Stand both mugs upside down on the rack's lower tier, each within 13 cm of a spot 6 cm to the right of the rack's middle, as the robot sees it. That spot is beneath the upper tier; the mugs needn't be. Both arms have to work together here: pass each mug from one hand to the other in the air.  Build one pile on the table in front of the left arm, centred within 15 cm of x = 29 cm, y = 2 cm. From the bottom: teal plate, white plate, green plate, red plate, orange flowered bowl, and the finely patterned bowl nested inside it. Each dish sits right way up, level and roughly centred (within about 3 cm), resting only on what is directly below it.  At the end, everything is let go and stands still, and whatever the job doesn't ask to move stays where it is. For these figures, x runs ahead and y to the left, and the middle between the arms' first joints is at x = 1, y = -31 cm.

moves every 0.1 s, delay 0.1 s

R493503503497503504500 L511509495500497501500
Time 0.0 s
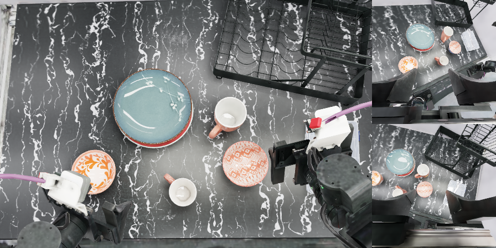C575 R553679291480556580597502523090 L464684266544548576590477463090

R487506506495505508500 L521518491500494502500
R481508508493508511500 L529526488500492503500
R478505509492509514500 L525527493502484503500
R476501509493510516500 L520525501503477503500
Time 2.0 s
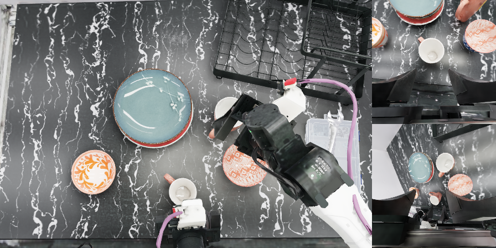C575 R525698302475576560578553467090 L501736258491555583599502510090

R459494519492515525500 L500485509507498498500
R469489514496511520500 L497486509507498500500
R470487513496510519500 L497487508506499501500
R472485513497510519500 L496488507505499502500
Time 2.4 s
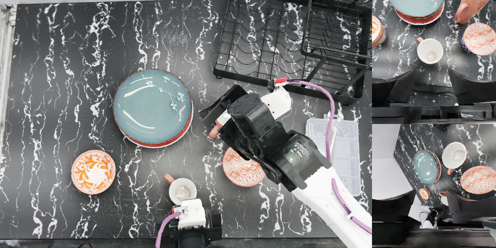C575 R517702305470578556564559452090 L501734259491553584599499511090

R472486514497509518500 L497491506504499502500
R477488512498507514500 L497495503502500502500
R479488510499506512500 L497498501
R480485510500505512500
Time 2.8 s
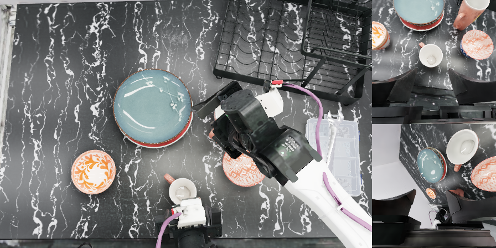C575 R512704307467578553553562443090 L501732261490550586599499512090

R480484510501504511500
R481485510501504511500
R482486510501504510500
R482486509500504510500
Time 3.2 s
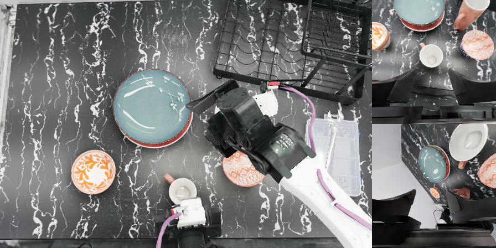C575 R509704308464577553546564439090 L501732261490550586599500512090

R483487509500504509500
R486486508501502508500
R488485507503501506500
R490483506504500505500 L500502499
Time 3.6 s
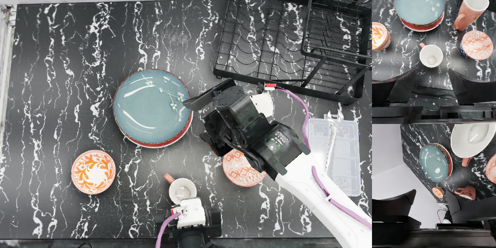C575 R507705309462577552542564435090 L501731261490550586599499512090

R491484506504500504500 L500502499
R492484505504500504500 L500502499
R492484505504500504500 L500502499
R493486505504500503500 L500502499
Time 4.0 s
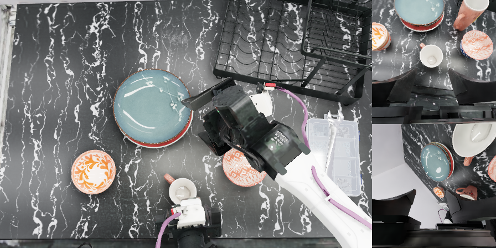C575 R506703310461576553540565436090 L501731261490550586599500512090

R495490503503500502500 L500502499
R498496502 L500502499
L500502499
R501502501 L500502499
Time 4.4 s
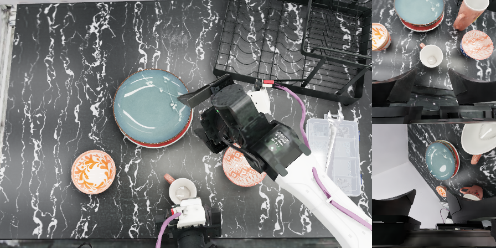C575 R504700311459573555539568438090 L501731261490550586599500512090

R502502501 L500502499
R502502500 L500502499
R502501500
hold
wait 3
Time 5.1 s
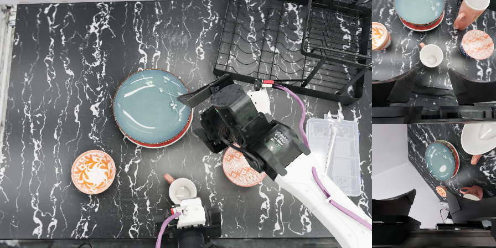C575 R504701311459573555539568438090 L501732261490550586599500512090

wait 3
L497506511
L495511522
L494515530
L498511532
L505508530502502496500
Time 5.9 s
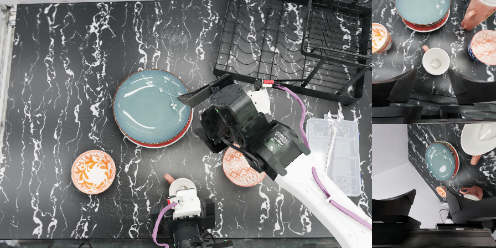C575 R504701311460573555539568438090 L496738268486551585599504514090

L508508528502502496500
L509503520502502496500
L510499512501502497500
L510497505501502497500
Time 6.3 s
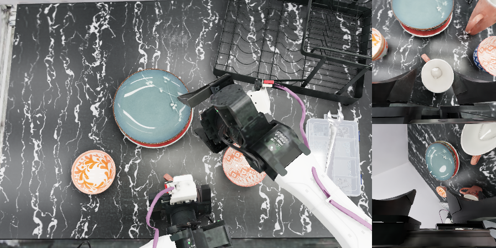C575 R504701311460573555539568438090 L496740274486550585599503514090

L507497503
L505497502
L504498502
L504498501501501499460
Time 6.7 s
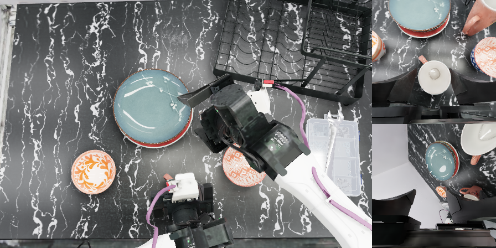C575 R504701311460573555539568438090 L497740275488550586599502513090

L503498500500501499460
L502498500500500499460
L500498501500500500460
L500499500500500500460
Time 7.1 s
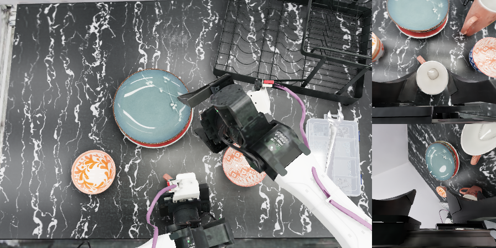C575 R504701311460573555539568438090 L497740275489550586599501512067

L500498500500500499460
hold
hold
hold
hold
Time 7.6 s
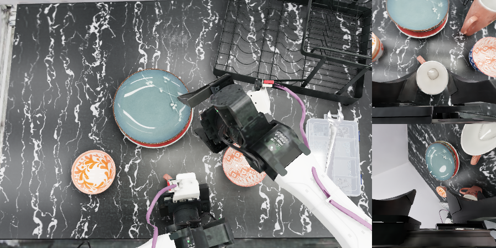C575 R504701311460573555539568438090 L498740275489551586599501512067

L499484501
L499469502
L499463502
L498460510503498494490
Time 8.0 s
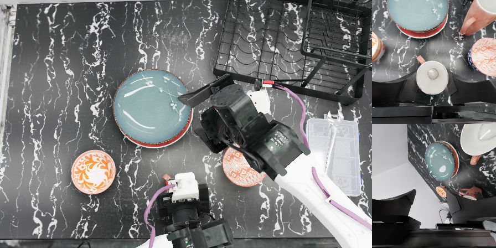C575 R504701311460573555539568438090 L497735274490551585599500512067

L493464517504496489490
L486471525505495484490
L484475531505494479490
L487481532506495477490
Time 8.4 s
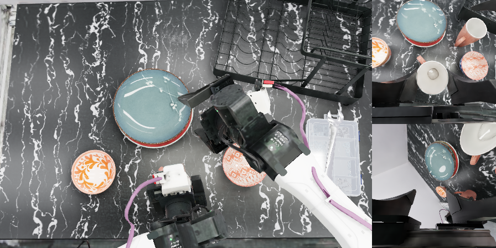C575 R504701311460574555539568438090 L493725280492550587598486517067

L493482533506495475490
L498480533507496473490
L500478534507497471490
L501477534508497470490
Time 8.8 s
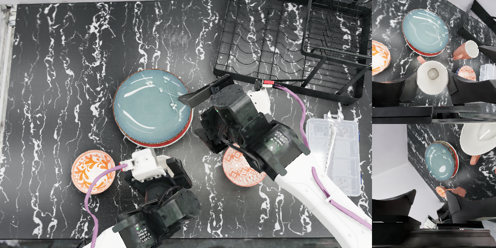C575 R504701311460574555539568438090 L487722288495548588592468523067

L503476533509497469490
L507477531509497469490
L509477530510497468490
L511476529510497466490
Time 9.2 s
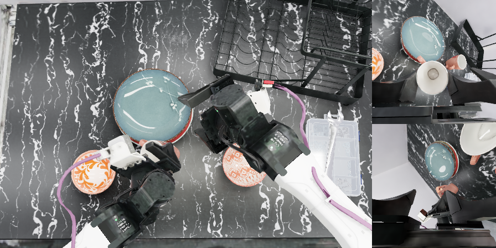C575 R504701311460574555539568438090 L482719297500544590579445527067

L511474529511496465490
L513473528511496463490
L514471527512496463490
L516473525512496463490
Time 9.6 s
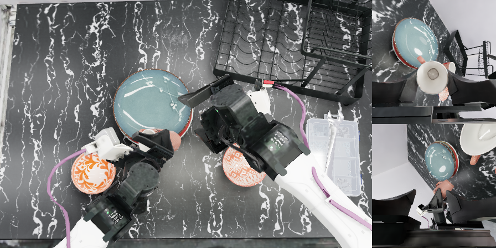C575 R504701311460574555539568438090 L481716303505539592562426528067

L516476524511495463490
L517478523511495463490
L517478523511495463490
L515477522511495464490
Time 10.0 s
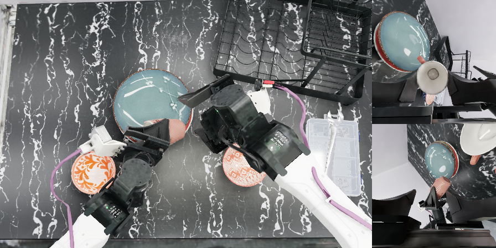C575 R504701311460573555539568438090 L483715308508533594539412527067

L514475520511495466490
L512474518511496469490
L511475516511496471490
L510476516511496472490
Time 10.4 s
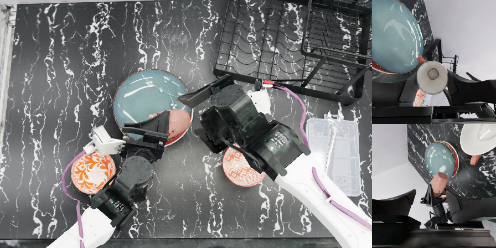C575 R504701311460573555539568438090 L485714312509527596518405525067

L509478515511496472490
L508479513510497477490
L505479510509498481490
L504478507508498486490
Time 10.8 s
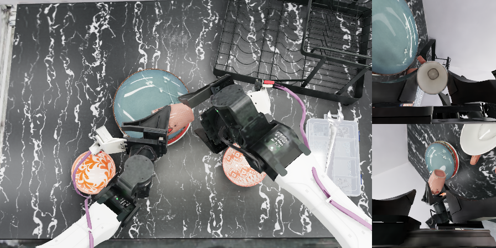C575 R504701311460573555539568438090 L487713314509522597504403522067

L503480506507499488490
L502483505506499490490
L502484505506499491490
L502485505506499492490
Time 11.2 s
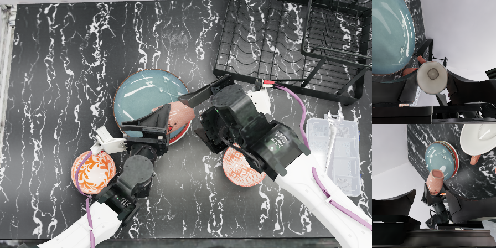C575 R504701311460573555539568438090 L487711315510520598499402520067

L502488504505500494490
L501490503504500496490
L501492502503500497490
L501495500
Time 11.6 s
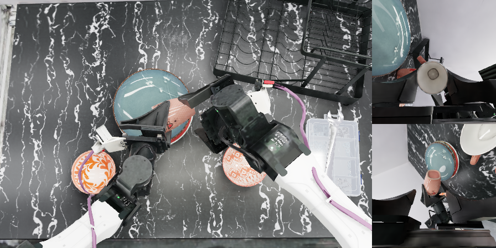C575 R504701311460573555539568438090 L487709316510515598493402516067

L501498500
L501501499
L501502499
L501502499
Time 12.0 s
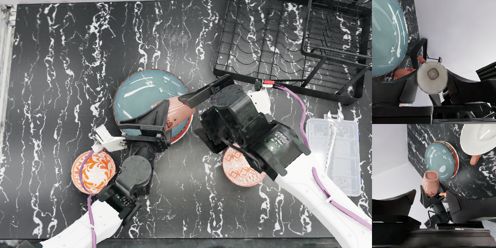C575 R504701311460573555539568438090 L487708316510514598492401515067

L501502499
L501502499
L501502499
L501502499
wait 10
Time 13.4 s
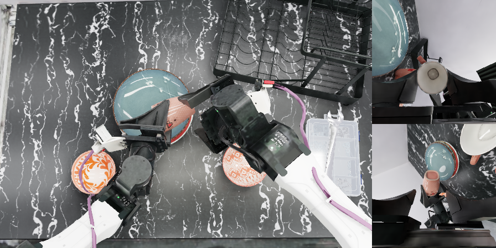C575 R504701311460573555539568438090 L487708316510515598493401516067

hold
R497509507
R495518514501499499500
R492525519
R488531523
R486534525
R486534526
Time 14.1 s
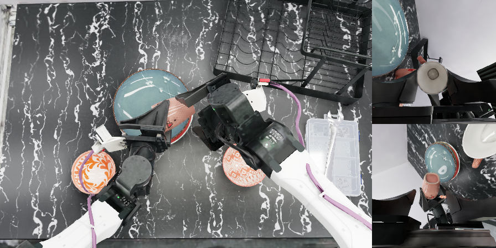C575 R502706314460573555541568439090 L487708316510515598493401516067

R490524520
R493515515
R496508511
R497506510
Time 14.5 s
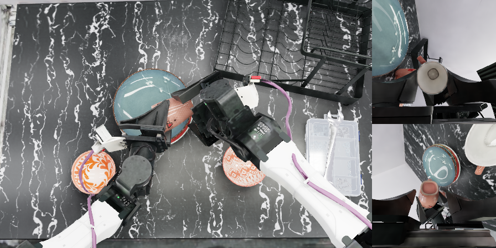C575 R500710316460574555541568439090 L487708316510515598493401516067

R498507509
R498508508
R498507505500500499460
R497503501500499500460
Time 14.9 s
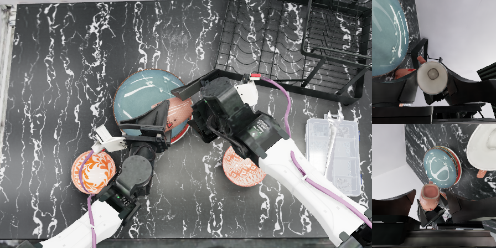C575 R500712319460573555541568439085 L487708316510515598493401516067

R498498500500499500460
R499499497499499499460 L499497501
R499499497499499499460 L499497501
R499499497499499499460 L499497501
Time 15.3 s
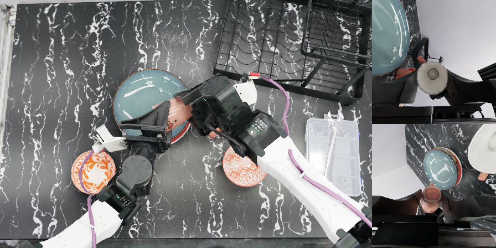C575 R500712320460573556540569439056 L487709316511516598494402516067

R499499497 L499497501
R499499497 L499497501
R500499498 L499498501
R501499498 L499498501
L499498501
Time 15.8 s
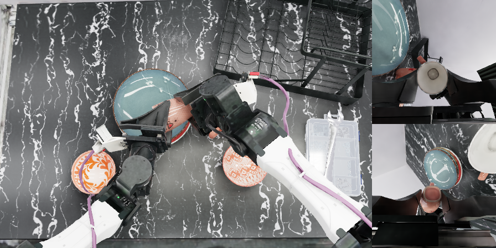C575 R500712320460573556541568439056 L487709316510515598493402516067

hold
R501500498 L500499500500500501524
L500499500500500501524
L500499500500500501523
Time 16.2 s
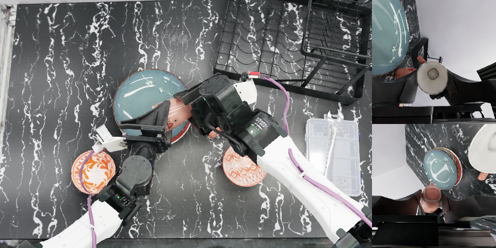C575 R501713318462575554543566438056 L487708316510514598492401515087

R497495503502501502490
R496494504503501503490 L500502500
R497494504503501503490 L500502500
R497494504503501503490 L500502500
R497494504503501503490 L499500485
